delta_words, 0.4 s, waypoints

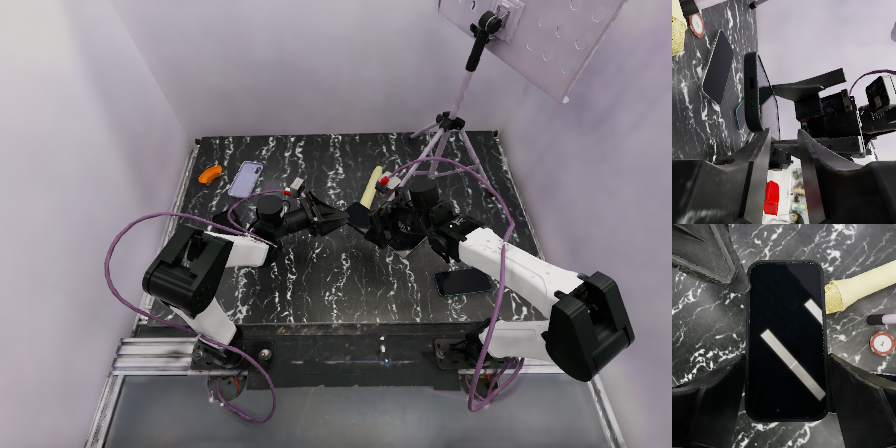R 88 707 413, -67 56 49, 66 14 74, 75. L 0 692 433, 90 8 42, 8 -100 1, 25. Camera 851, -2 86 51, 100 2 0

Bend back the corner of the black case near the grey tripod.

R left 1 down 1 near 1 tipaway 0 close 41 L left 2 down 18 near 3 tipnear 3 ccw 1 tipleft 1 close 1
